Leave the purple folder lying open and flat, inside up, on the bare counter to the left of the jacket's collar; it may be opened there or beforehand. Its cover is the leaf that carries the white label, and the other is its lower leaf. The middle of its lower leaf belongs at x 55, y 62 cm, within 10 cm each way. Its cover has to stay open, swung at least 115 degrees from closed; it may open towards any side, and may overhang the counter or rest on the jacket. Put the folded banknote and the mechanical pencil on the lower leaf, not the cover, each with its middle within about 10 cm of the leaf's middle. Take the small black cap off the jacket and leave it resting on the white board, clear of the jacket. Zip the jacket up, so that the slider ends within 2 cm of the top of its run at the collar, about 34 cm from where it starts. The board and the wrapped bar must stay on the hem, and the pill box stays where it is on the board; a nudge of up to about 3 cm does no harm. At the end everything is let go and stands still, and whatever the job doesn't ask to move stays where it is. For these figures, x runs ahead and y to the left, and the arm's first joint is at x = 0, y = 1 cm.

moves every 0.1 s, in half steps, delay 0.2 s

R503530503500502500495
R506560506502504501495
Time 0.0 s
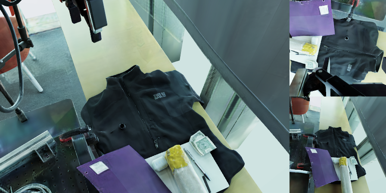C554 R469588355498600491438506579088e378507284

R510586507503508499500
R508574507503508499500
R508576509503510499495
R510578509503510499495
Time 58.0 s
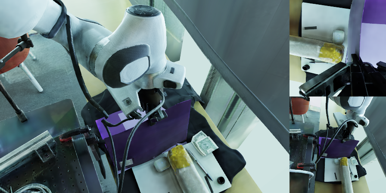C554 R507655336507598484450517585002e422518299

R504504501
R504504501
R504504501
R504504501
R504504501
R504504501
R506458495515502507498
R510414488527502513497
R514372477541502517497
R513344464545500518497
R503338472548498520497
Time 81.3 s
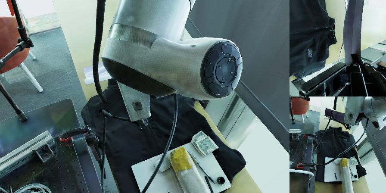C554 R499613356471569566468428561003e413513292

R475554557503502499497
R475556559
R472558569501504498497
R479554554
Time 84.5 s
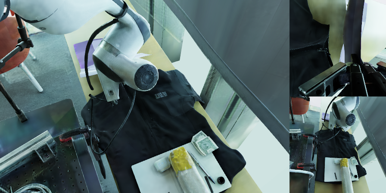C554 R475670410469564571470423556003e433538323

R512546483
R513544479499502497497
R514546477
R512546475501502498497
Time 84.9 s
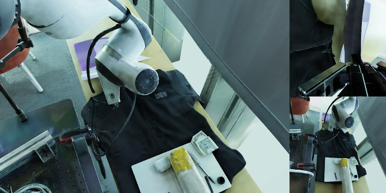C554 R476675410469563571470423556003e435541324

R509544478
R504540480
R503534484500500500528
R500528487498500499528
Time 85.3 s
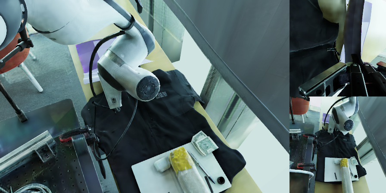C554 R477678408470563572471422556003e437542323

R499526489498500499526
R499526489498500499516
R499526489498500499508
R499524489
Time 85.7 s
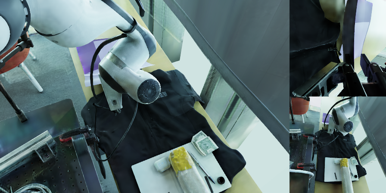C554 R478679408470562573471422555027e437543323

R501518492
R501510496
R503504499
hold
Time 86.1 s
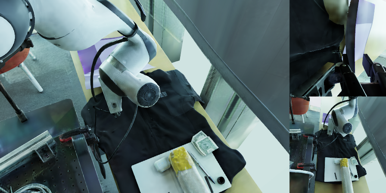C554 R477681407470562572471422555031e438545323

hold
hold
hold
hold
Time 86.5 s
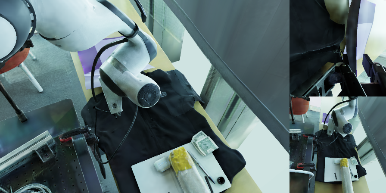C554 R478682407470562572471422555031e439545324

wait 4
R510484476497500501500
R522470452496502501500
R521468448
R535462436488512505500
R543460430480522510500
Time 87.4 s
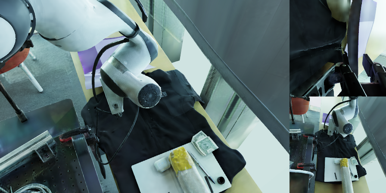C554 R479682406471563572471422556031e439545323

R529468442480518510500
R532468445475524511500
R537472444471528512500
R547476437466534514500
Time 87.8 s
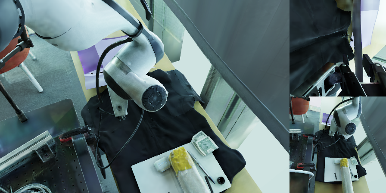C554 R488677398478566571478425563031e438541320

R553476433465538516500
R557480432464540516500
R562486432464540516500
R564496432464538516510
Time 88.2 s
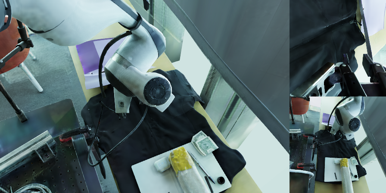C554 R498675391487575565494434575031e435538319

R569502436466538514510
R553504454474528510507
R556512455474528510507
R563520455473530512507
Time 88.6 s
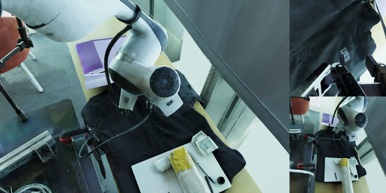C554 R508674381494583555513446583041e434536319

R557524459475526511507
R566528458474528510508
R571532454472530510506
R563528459474526509505
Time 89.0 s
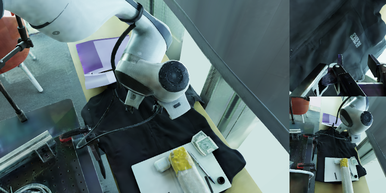C554 R516674375497588547528455585049e434538321

R568530457472528508507
R573530454470530509507
R563526459474526510506
R566528458473528512506
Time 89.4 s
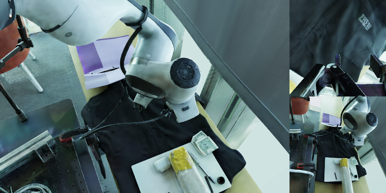C554 R524677369500592539539464585055e436542323

R570528453472530514507
R560526458475526513505
R565526454473528512507
R570528451469530513507
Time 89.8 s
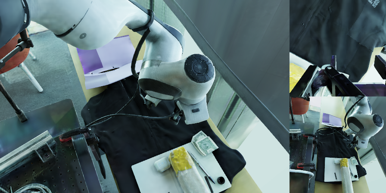C554 R534679362502596528554476580068e439548326

R560526458471526512505
R565528456471528512506
R568530450469530513507
R561526454471526512505
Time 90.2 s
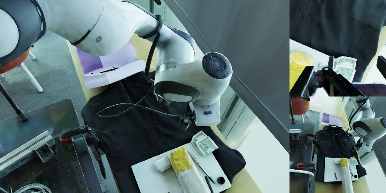C554 R543682356501598518566486574076e442556328

R561540452472524510506
R560554450474524510506
R557560447474524510500
R544568453478518510500
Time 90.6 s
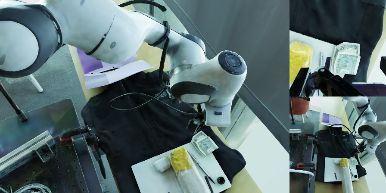C554 R552685350499600509576495565085e446566328

R531566464483510507500
R517558474486506506500
R508548482488502505500
R504534487490502505500
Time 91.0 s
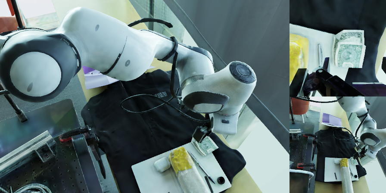C554 R557694345497600503581501559088e451578326

R502526488491502503500
R502520486492502504500
R502520486492502504500
R503520484492502504500
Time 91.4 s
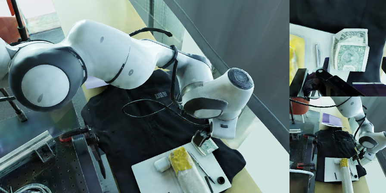C554 R558700344497600501581502559088e452584325

R502522486492502504500
R500518487492502504500
R499512489492502504500
R499506491494504505500
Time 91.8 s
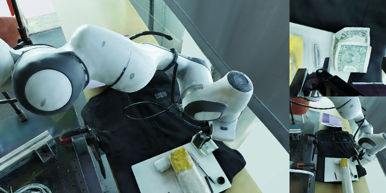C554 R558702344497600501581502559088e453586324

R501502492494504505500
R499502489494502505500
R499502489494502505500
R497502491494502505500
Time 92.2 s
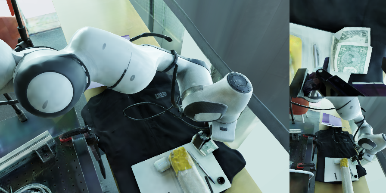C554 R559703343497600500581502558088e453587324

R497502495
hold
hold
hold
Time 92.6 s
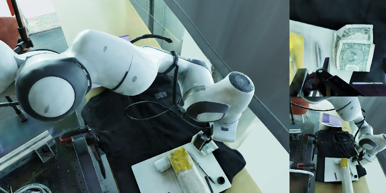C554 R558703342495600498582505558088e454588323

hold
hold
hold
R499512504500504500500
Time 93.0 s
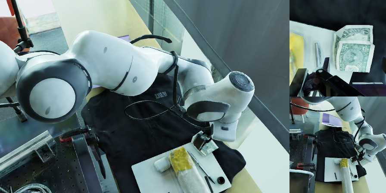C554 R558703342495600498582506557088e454589322

R499524508500508500500
R499524508500508500500
R501528504
R499526502
R500524500
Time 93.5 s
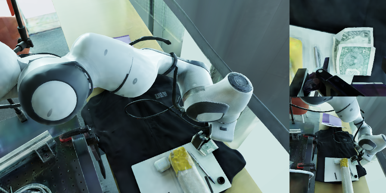C554 R558705343494600498583506555088e454590322

R500522500
R502520501
R504520501
R504520501
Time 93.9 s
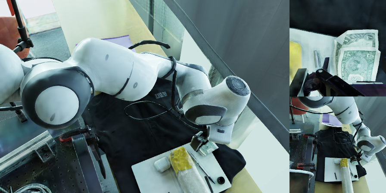C554 R557709343493600497584507554088e454593322

R506520502
R508516502
R510510503
R510506503
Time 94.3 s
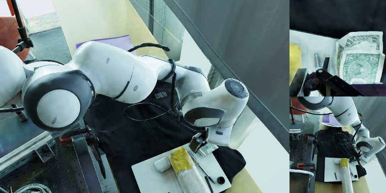C554 R556711343493600497584508554088e454595321

R510504503
R508504502
R508504502
R506504502
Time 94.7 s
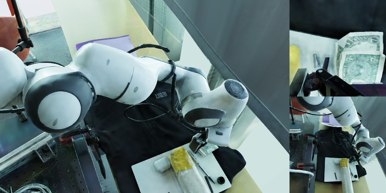C554 R556712343493600498584507554088e454596321

R504504501
hold
hold
hold
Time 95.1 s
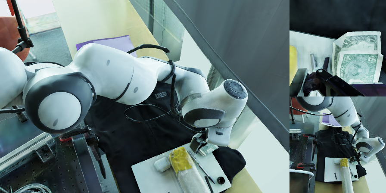C554 R557712343494600498584506554088e454596321

hold
R499500497500500500461
R498500499500500500461
R497502497500500500464
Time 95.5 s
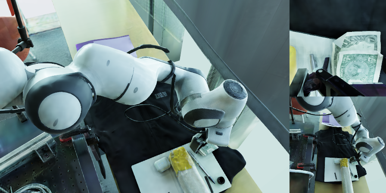C554 R557712343495600498584505554086e454596321

R490508493499500502473
R490510493499500502476
R489510494499500502477
R489510494499500502477
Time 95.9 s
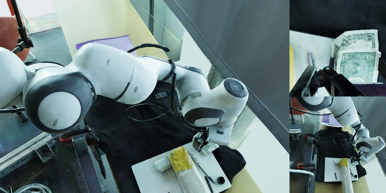C554 R559711344496600498584504555072e454596321

R489510494
R489510494
R489510494
R489510494
R489510494
R489510494
R489510494
R489510494
R489510494
R489510494
R489510494
R489510494
R489510494
R489510494
R489510494
R489510494
R489510494
R489462494
R489416494
R475376511499494502490
R459344529499486502490
R455368528499486502490
R455408517499488504490
R459452497496492505490
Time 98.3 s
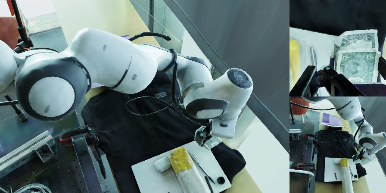C554 R559699346498600499583502555071e453587323

R466478481496494505490
R476488476496494505490
R483484482497494503490
R489480488
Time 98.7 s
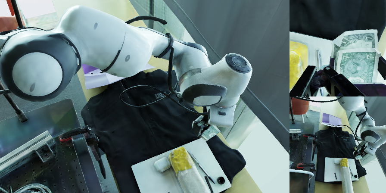C554 R556693349496600500582503557071e450578327

R489482494
R492490499
R494498498
R497504497
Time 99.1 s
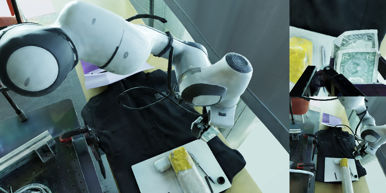C554 R555691347496600499581504559071e450575327

R501506496
R503506499
R504502501
R506502502
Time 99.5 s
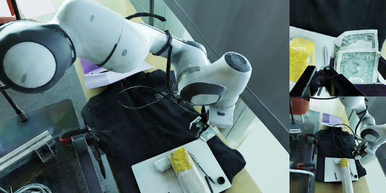C554 R553690347495600498581505559071e449574328

R506502502
R506502502
R506502502
R506502502
R488490524501492498490
R469480545501482498490
R452468565501476496490
R453468556503480497490
R442466557503478497490
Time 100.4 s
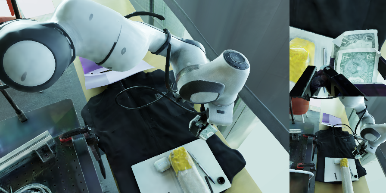C554 R552689350496600498578505563071e448573329

R436466555504476499490
R429464557504474499490
R437470547504480499490
R434470550504478499490
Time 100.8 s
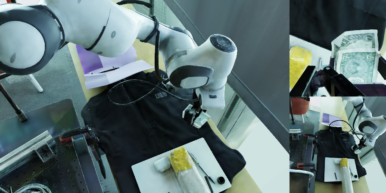C554 R547685359498600498570503572071e443568333

R430468553505476497490
R426466560505472497490
R437472547504478499490
R434470550504478499490
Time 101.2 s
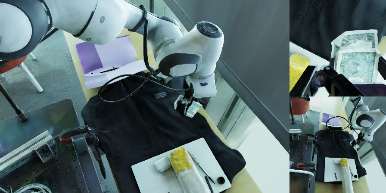C554 R540682368499600498561502579071e439563336

R433468552504476499490
R429466559505474497490
R439472546505480497490
R436472549505478497490
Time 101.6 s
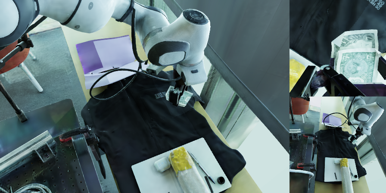C554 R532678377499600499551501586071e434558338

R433472552505476497490
R429470559505472497490
R439474548504478499490
R436476549504476499490
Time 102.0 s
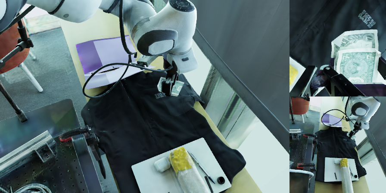C554 R525675386501600500540500592071e429553340

R435478553505474497490
R431480560505470497490
R441484546505476497490
R438486550505476497490
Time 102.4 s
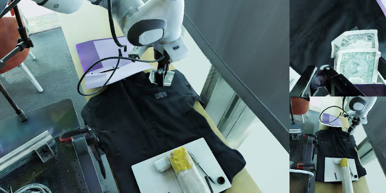C554 R518672393501600501530499595071e426550341

R437488553505474497490
R431488560505470497490
R442490549505476497490
R440492550503476497490
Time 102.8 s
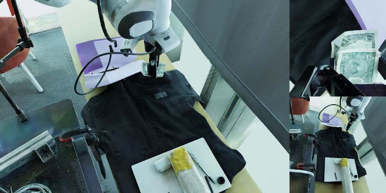C554 R511670402502600503517497599071e422549342

R439494554503474497490
R432498560505470497490
R444498549505476497490
R444502551505476497490
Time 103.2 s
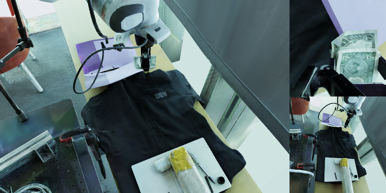C554 R502670413502600504502496600071e419548343

R444504556503476497490
R440508565503474497490
R451506554503480497490
R451514560505482497490
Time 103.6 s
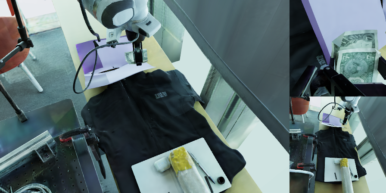C554 R495671420502600505491495599071e417548345

R455522563505482497490
R450530572503480497490
R464528560503484497490
R463536564504486495490
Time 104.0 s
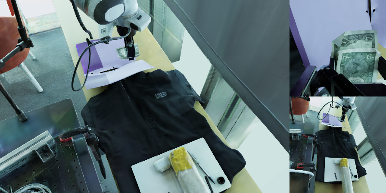C554 R486671428502600507481494598071e414549346

R460542567504488495490
R455546574503488497490
R463540562503492497490
R462542566503494497490
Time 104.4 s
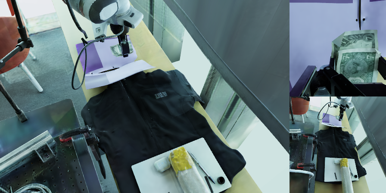C554 R478675437502600508472493596071e413553350

R462546568503494497490
R457550576503496497490
R465542564
R462546566501500496490
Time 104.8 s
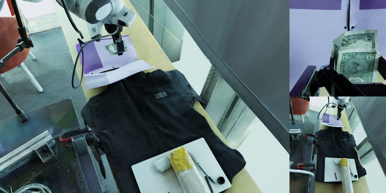C554 R472680445502600508467493594071e411559353

R460548567501498496490
R452552573501498498490
R460544561
R463558556500500500490
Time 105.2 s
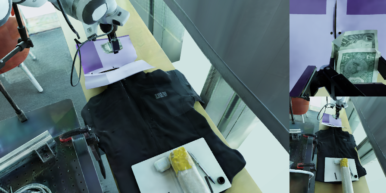C554 R465686453503600509463492593071e409566356

R469568551
R472574548500500500490
R478568541
R485564533
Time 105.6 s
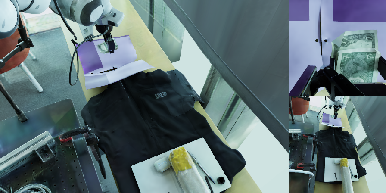C554 R460693460503600509461493592071e408575359

R490556524
R494548519
R498542514
R499534510
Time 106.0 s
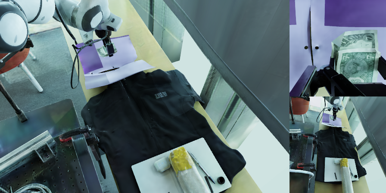C554 R457702463503600509459493591071e408586360

R501526509502506501490
R499522508501506503490
R499522508501506503490
R498524508
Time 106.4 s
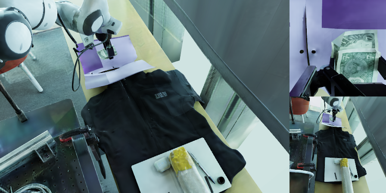C554 R457706464504600509459493591071e409591360

R498526506
R496522505501506503517
R496516505501506503517
R496510505501506503517
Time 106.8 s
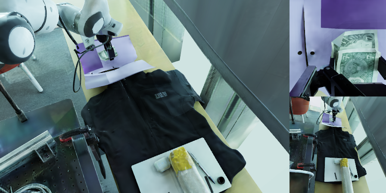C554 R458708464504599509459493591071e409594359

R496506507501506503509
R494506505
R495506503
R497506501
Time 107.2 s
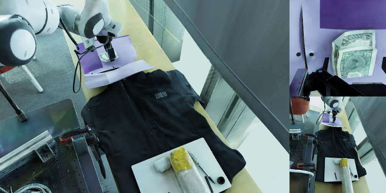C554 R458709464504599510460492591088e409595359

hold
hold
hold
hold
